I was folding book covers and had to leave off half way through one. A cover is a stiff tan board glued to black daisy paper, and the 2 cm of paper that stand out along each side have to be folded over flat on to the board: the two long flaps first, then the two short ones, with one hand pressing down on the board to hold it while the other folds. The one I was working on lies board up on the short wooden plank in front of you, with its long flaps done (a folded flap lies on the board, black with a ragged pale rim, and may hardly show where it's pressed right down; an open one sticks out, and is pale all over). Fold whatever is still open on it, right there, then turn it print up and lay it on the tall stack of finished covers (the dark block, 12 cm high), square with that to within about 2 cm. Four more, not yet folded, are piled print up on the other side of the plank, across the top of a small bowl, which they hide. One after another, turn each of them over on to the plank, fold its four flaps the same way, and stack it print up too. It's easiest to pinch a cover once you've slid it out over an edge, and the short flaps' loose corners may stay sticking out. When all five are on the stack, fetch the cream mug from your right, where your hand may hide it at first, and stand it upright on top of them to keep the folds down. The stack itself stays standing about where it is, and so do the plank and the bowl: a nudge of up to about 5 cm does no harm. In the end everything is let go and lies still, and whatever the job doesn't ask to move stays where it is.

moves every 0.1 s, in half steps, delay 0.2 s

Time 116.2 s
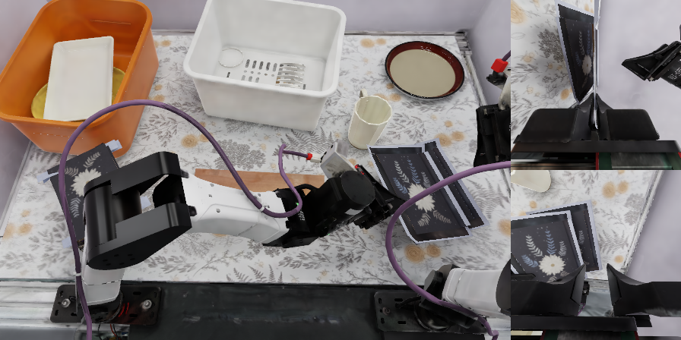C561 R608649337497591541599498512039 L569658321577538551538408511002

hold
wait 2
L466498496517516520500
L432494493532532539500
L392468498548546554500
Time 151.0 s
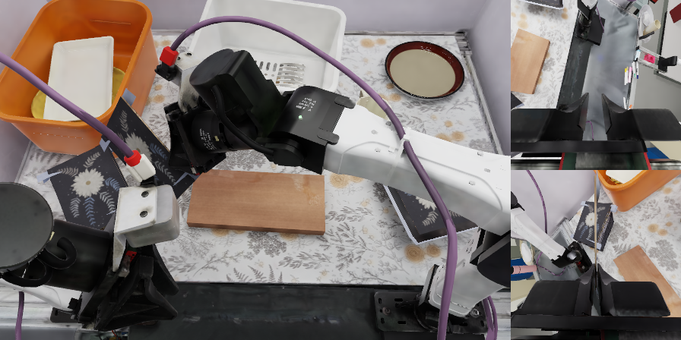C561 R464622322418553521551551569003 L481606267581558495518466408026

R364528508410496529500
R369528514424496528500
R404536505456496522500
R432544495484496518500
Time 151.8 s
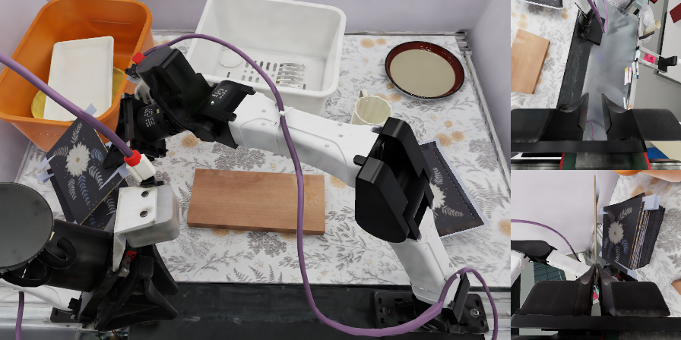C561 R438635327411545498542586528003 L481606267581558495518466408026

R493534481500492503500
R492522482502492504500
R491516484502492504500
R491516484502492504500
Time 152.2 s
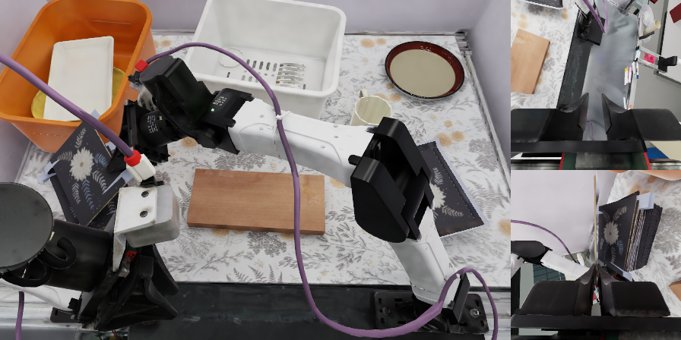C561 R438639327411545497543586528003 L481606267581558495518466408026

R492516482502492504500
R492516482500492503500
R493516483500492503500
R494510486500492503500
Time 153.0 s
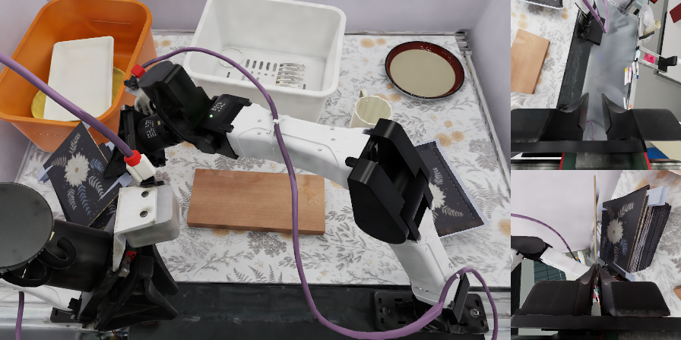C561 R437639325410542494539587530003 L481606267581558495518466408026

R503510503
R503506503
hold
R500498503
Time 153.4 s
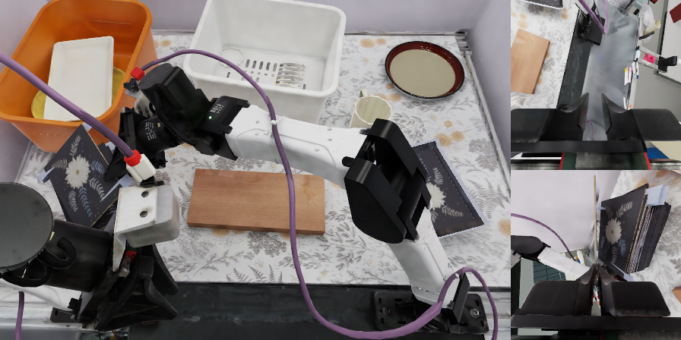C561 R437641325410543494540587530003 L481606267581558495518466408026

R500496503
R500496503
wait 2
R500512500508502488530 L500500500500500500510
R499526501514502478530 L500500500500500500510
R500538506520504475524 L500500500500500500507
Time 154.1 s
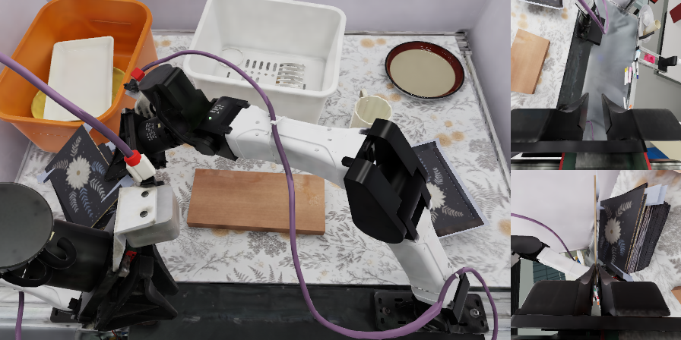C561 R437641325410544494540587530007 L481606267581558495518466408028

R502546507521504473500
R501546501517502478500
R499540501513502482500
R507508507511500494500
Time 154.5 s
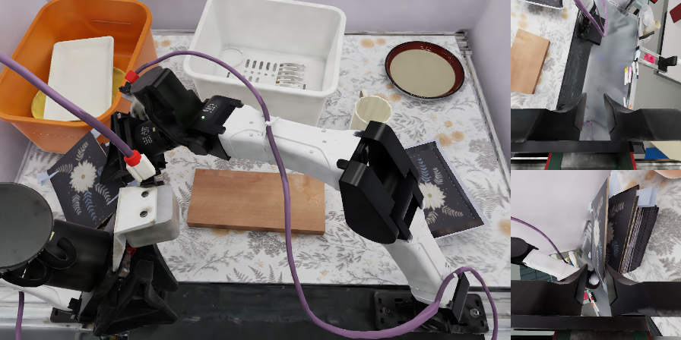C561 R437646325415553497548580537032 L481606267581558495518466408035

R519480512509498502500
R535470521506498505500
R548472527
R567466542503500503500 L537504509491486492500
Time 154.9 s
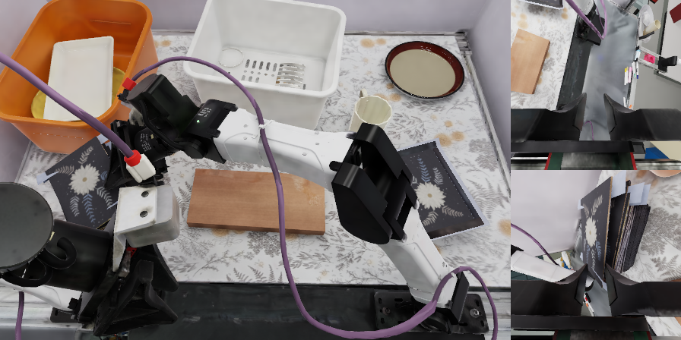C561 R437650325417556497550577540032 L481606267581558495518466408035

R576452550506500503500 L573508520482470484500
R594448541513500501500 L607528542473454479500
R615460525517498493500 L628536558469444475500
R648476509520498486500 L638544567464442471500
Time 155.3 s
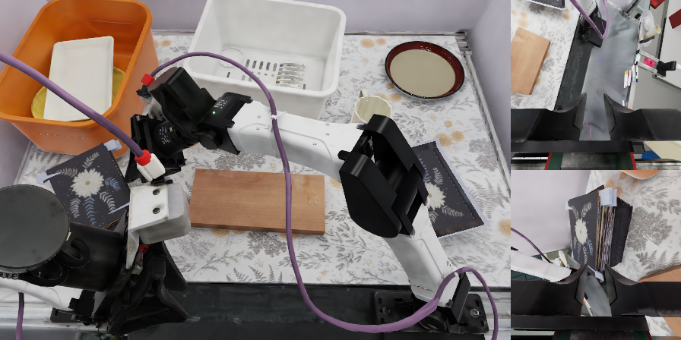C561 R447651333418557499552576540032 L486610269582557500527462412035

R667482505522496482500 L643544568463446470500
R686488508523500480500 L643548574461446468500
R693490515524502479500 L640546580461448465500
R696496512526502480500 L634544585462448461500
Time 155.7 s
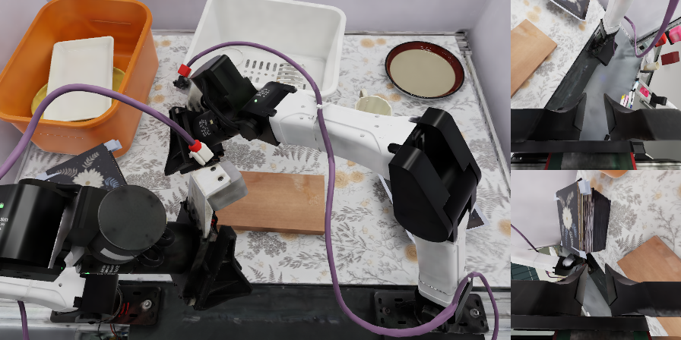C561 R469650334423563503557568546032 L504623280582555516549448430035

R695500510527502479500 L628542588464448460500
R693506506527504479500 L621540587466450457500
R693510503529506480500 L615536587468450455500
R691514499529506483500 L608536589469452454500
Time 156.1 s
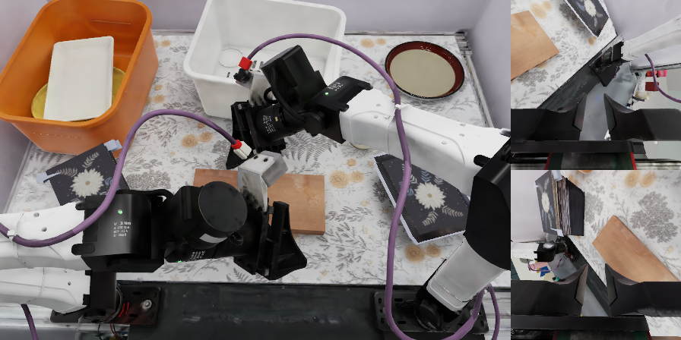C561 R498649337428568513563558552032 L521638291580553527559433454035

R688516494527506484500 L603536592469452454500
R684514490529508486500 L599538594470454452500
R678514484529508486500 L594538592470454452500
R672514482530508484500 L596528594473454449500
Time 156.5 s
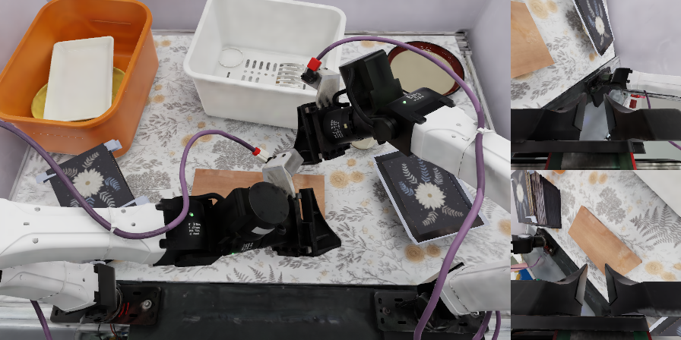C561 R527650340434569530571545554032 L536651302580548536557421479035

R665512481530510484500 L597516595474456445500
R655514486532510483500 L593524594477458447500
R648516485532512483500 L592526595480458450500
R644516492534514480500 L586534577489470464500
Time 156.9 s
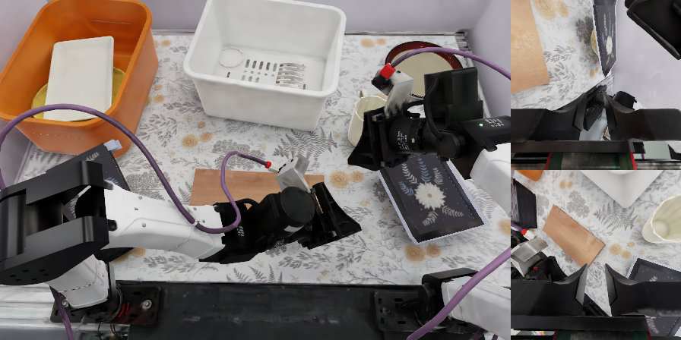C561 R555650341443565550580529552032 L548666312578545544549413503035

R642514501536514478500 L578542559498482482500
R640526502533516478500 L569522543504490490500
R641534505530516478500 L563502535505494494500
R629542497524518482500 L554478530505494491500
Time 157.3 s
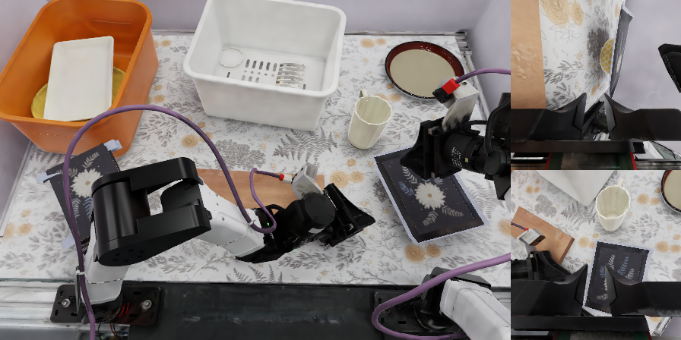C561 R580652342460560569590512543032 L559679319576544548543411513035

R617540492520518483500 L547468526505496491500
R576544493514512491500 L534476522504496496500
R542546495507508495500 L527486521503494497500
R508546497501502501500 L517494517
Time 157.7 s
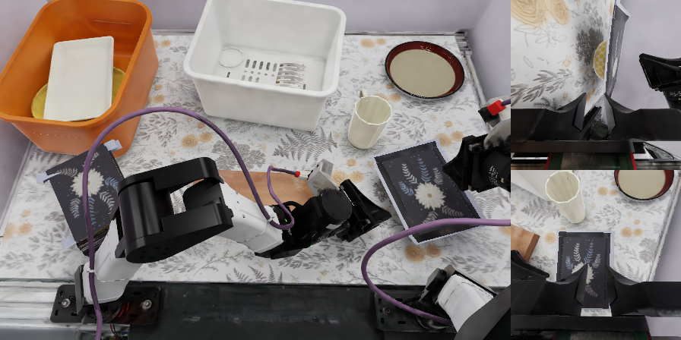C561 R601659340476557579596500529032 L566676321578539549539409511035

R496542496 L511498518
R490534493497500506500 L505498518
R488532492496500507500 L505496518503494500500
R488522492496500507500 L505494518504494498500
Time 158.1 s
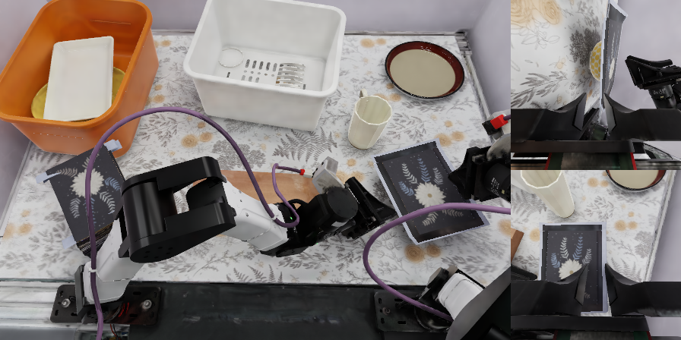C561 R603665340478557579596500527032 L567676322578539549539409512035

R490516493496500507500 L505494518504494498500
R490512493496500507500 L505494515
R490510493496500507500 L505494510
R491510492496500507500 L503496505
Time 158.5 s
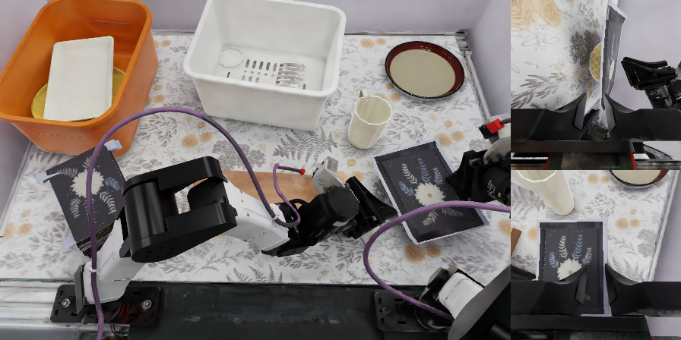C561 R602667340477557579596500527032 L568676323577539550539408512035

R491508492497500506500
R490508493497500506500
R490508493497500506500
R493504496
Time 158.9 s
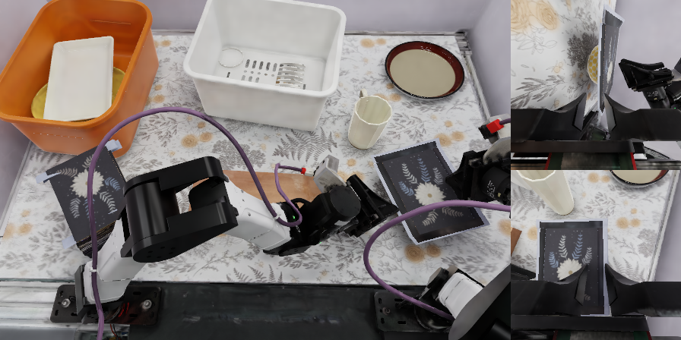C561 R602668339477558578596501527032 L568675323577538551538408511035

R496500499
hold
hold
hold
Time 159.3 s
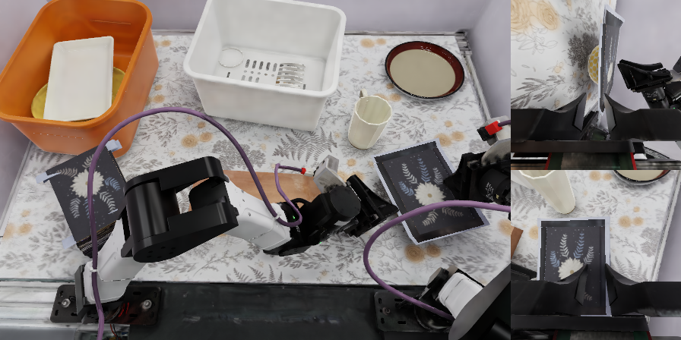C561 R601668339476558578596502528032 L568675323577538551538408511035

hold
R501504501501498499534
R502508504504496498534
R500516500500498500525
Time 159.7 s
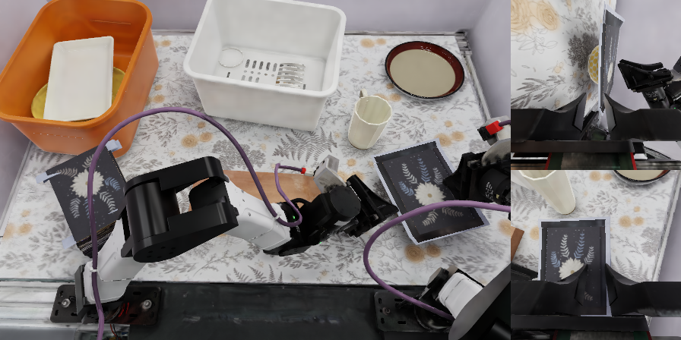C561 R601668339476558578596503527041 L568676323577538551538408511035

R499522499
R503516500
R504508504
R507502507
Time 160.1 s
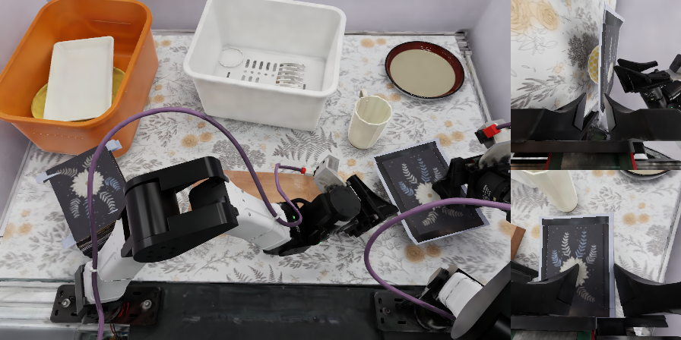C561 R600671338474558577596506528066 L568676323577538551538408511035

R507500507
R507500507
R506498505
R506500505
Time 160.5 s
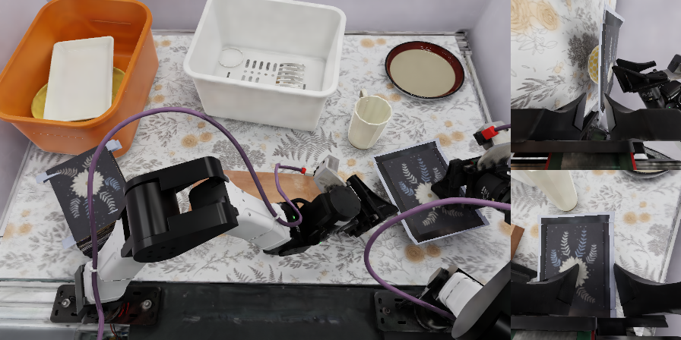C561 R600671338474558577596505528066 L568675323577538551538408511035

R506500503
hold
hold
hold
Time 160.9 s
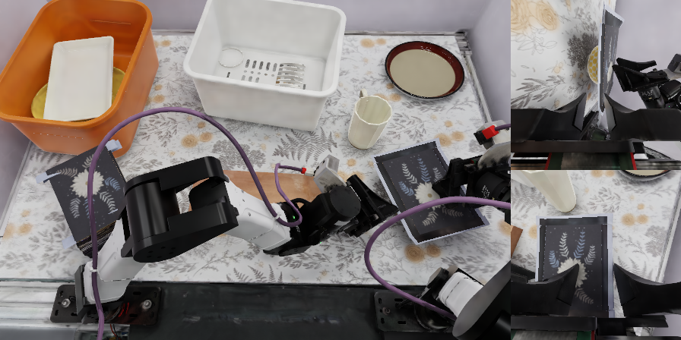C561 R601671339475557578596504528066 L568675323577538551538408511035

hold
R499502499497498506500
R499502499496498510500
R500502500496500510500
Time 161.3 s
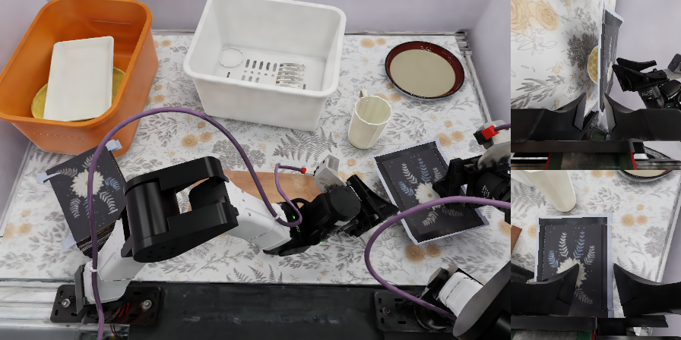C561 R601671339475557578596503529066 L568675323577538551538408511035

R504500498495502509500
R504500498496502504500
R504500498495502503500
R504498498
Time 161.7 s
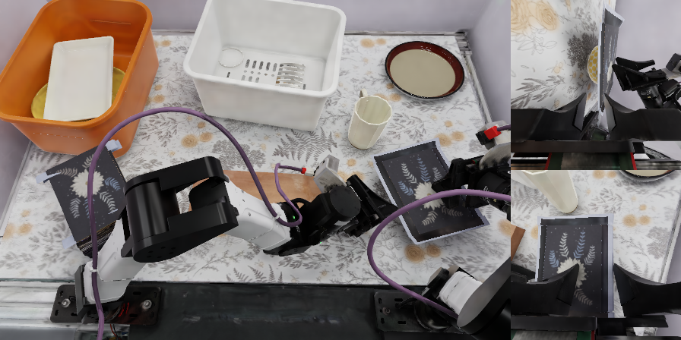C561 R601672339472556578595507529066 L568675323577538551538408511035

R504498498
R505498497
R505498497
R504498498
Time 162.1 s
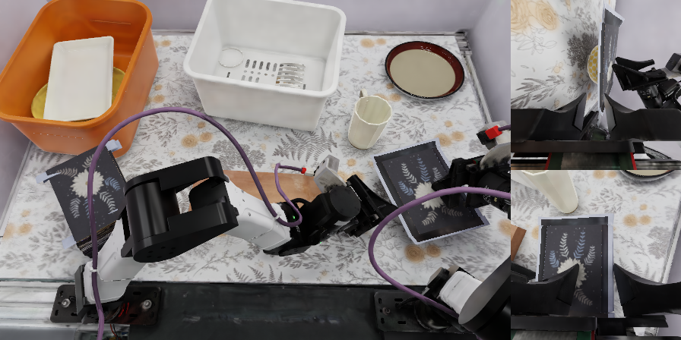C561 R601672339471556578595508529066 L568675323577538551538408511035

R504498498
R506498500
R504498501
R504498501
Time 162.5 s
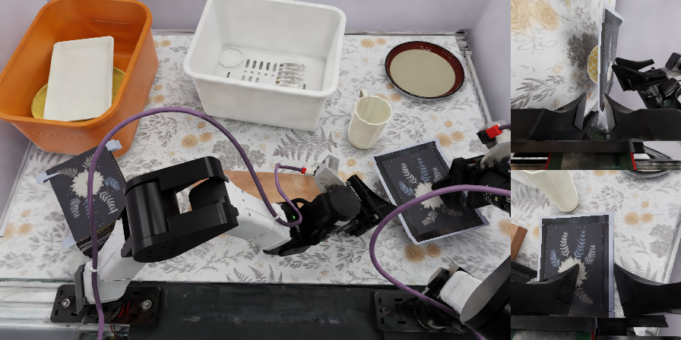C561 R601672339471558576595509529066 L568675323577538551538408511035

R504498501
R504498501
R501496501504498498495
R499496501504496498495
R494496500507490495490
R489494498508484494490
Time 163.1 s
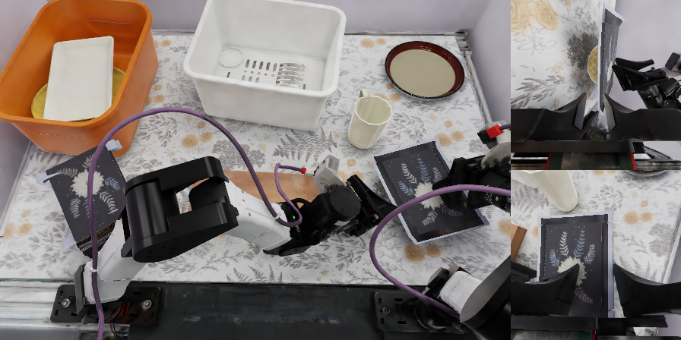C561 R601672339471558577595509529062 L568675323577538551538408511035

R483494495510480495490
R477496493510478498490
R468498490509478502490
R461498489506478505490
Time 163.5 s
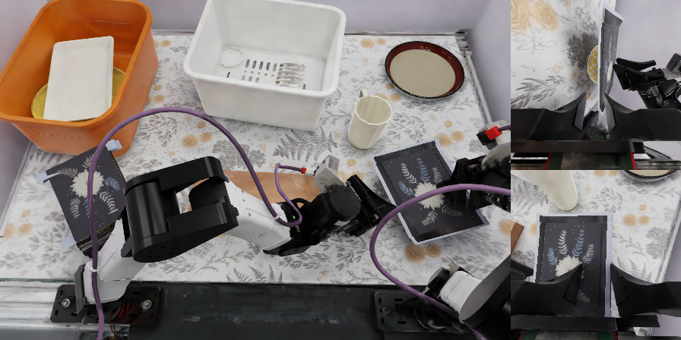C561 R602671339470557577594503534050 L568675323577538551538408511035

R456500490505478510490
R451500489502480513490
R451500489501482514490
R454500488501484514491
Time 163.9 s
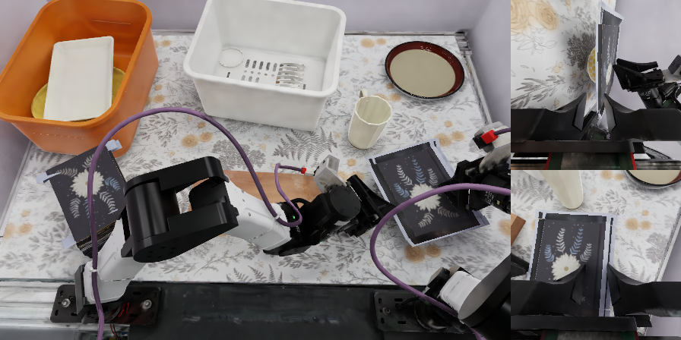C561 R600671338466556576592501540036 L568675323577538551538408511035

R457500491501486514494
R461500492502486513500
R468498493502490513500
R474496493503492511500
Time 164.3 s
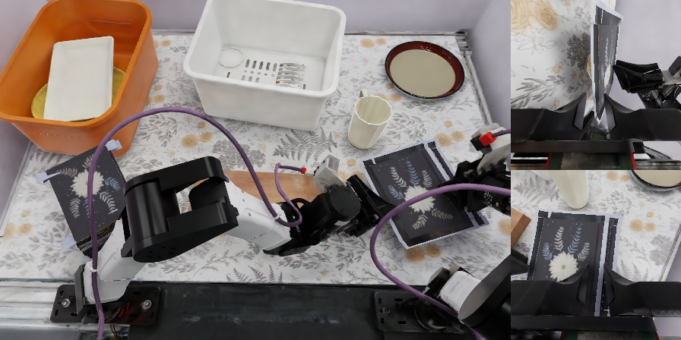C561 R598671337464555575591502542027 L568675323577538551538408511035

R474488490501494514500
R469482486497494516500
R474462493502494513500
R485444502507494507500
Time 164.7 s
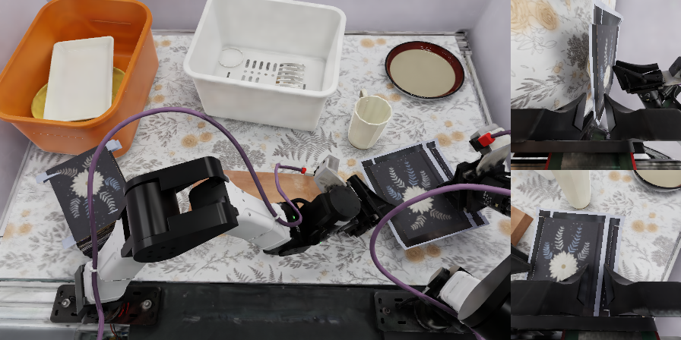C561 R597671337462555574590504543027 L568675323577538551538408511035

R486452506509494505500
R485466505507494507500
R482486500505494510500
R480492498503494511500
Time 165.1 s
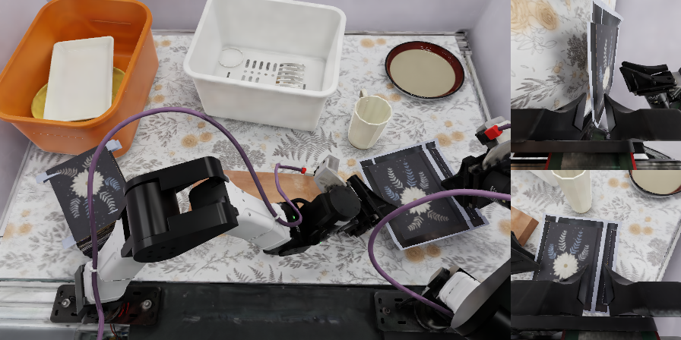C561 R598665337463555575590502543027 L568675323577538551538408511035

R482492500505494510500
R482490502506494508500
R485492502505494507500
R487494502503496505500
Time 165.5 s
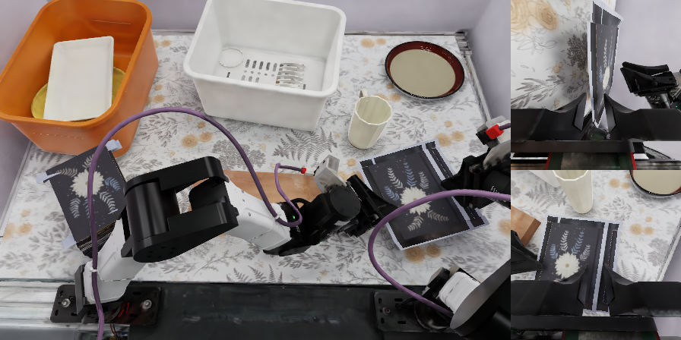C561 R597665337461554575590504544027 L568675323577538551538408511035

R492496500
R494498500
hold
hold
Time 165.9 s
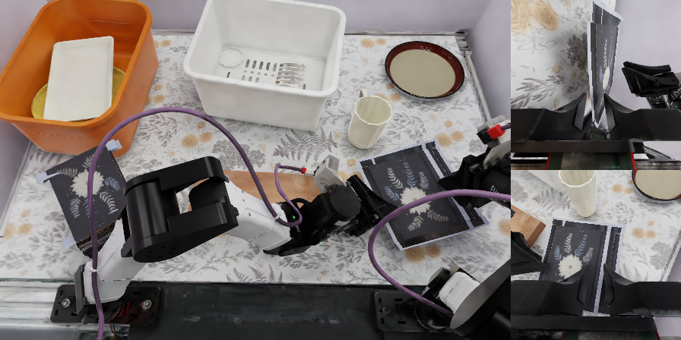C561 R596664337459552575589505545027 L568675323577538551538408511035

hold
R515508486473516497513 L506510503499500501494
R530514473449530494513 L514518505499500504494
R547500472433540485510 L517496505499500501487
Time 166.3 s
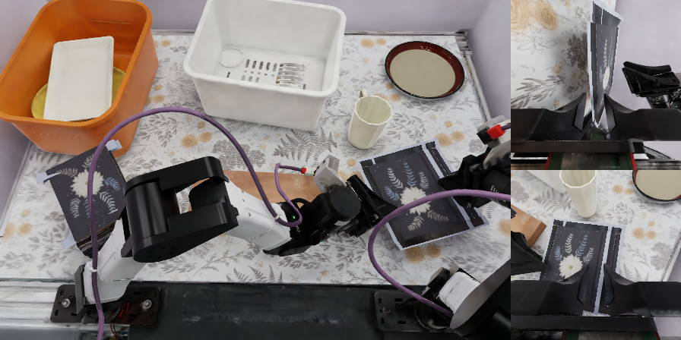C561 R595664337459552575589506545030 L568675323577538551538408511034

R559488473427546480500 L519466506500500497487
R564480474428548476500 L513456504501500496487
R565476472430550473500 L507458501500500497488
R561476477437546471500 L504456501500500500490
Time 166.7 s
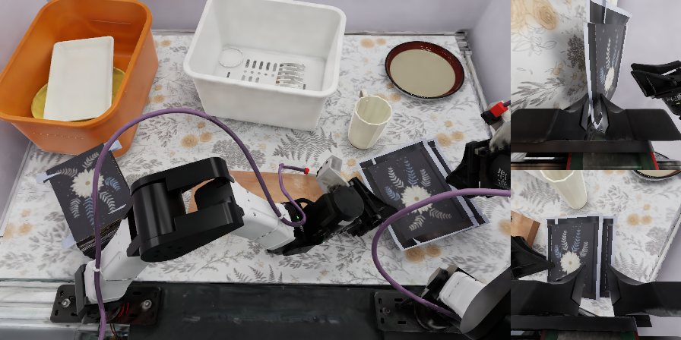C561 R601659337473572564595509530039 L570676324577538551538408511018

R558472480443542471500 L501454501500500500491
R549476496458532475500 L500454500499500504494
R542476508470522479500 L499456499499500504495
R529488504481516485500 L499448501497500506495
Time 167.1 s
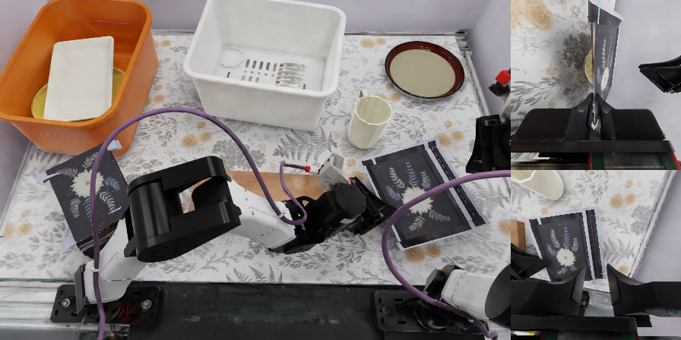C561 R608652338491587548599503514039 L570674324577539551539409511007

R522498496485512489500 L499438501497500506495
R516506491490510491500 L507412493500500500504
R515506492491508492500 L515388484502500491500
R515506495492508491500 L515402484504500490500
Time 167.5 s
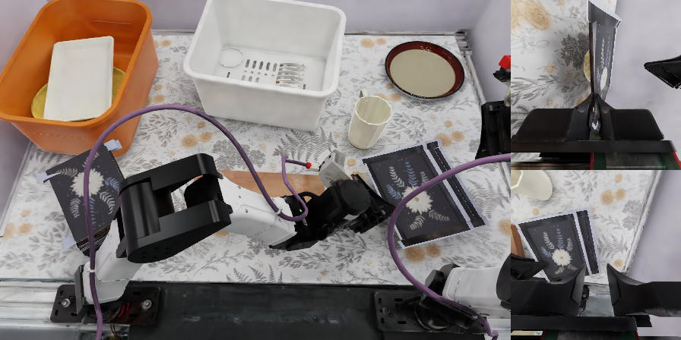C561 R609650339495590544599500511039 L570671324575542550542410512006

R514504496494506492500 L509424490502500491500
R513504498495506493500 L507448493501498493504
R510502498497504495500 L503462497
R507500501 L503460497
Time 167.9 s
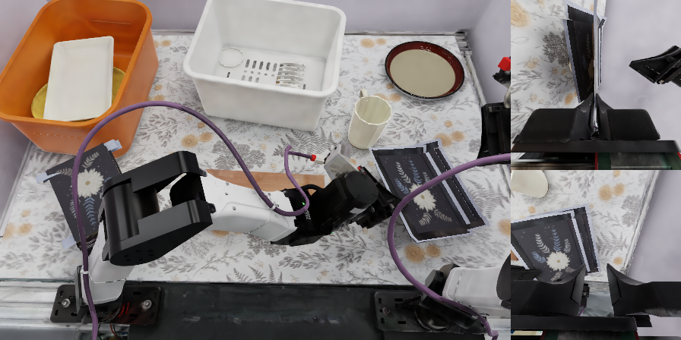C561 R610650338498591542600498509039 L571663323577540550540409511003

R504498501 L503460497
L504460498
L506464500503498494500
L504474501501498496504
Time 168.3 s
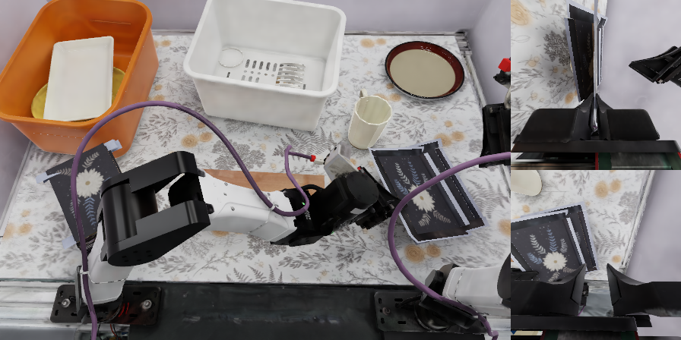C561 R611650338500591541600497507039 L571662322576541550540409512002

L502486504
L500498503
hold
hold
